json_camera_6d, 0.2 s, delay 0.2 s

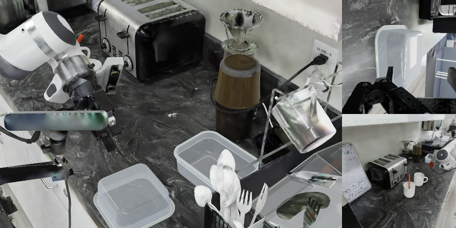R -126 62 1024, 52 80 -30, 25 -47 -85, 78. Camera 761, 0 -80 -59
{"arm": {"position": [-0.126, 0.062, 1.024], "rotation": [0.819, -0.365, 0.443, 0.247, -0.473, -0.846], "gripper": 0.078}}

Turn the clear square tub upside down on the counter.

{"arm": {"position": [-0.140, 0.059, 1.020], "rotation": [0.831, -0.325, 0.451, 0.267, -0.479, -0.836], "gripper": 0.078}}
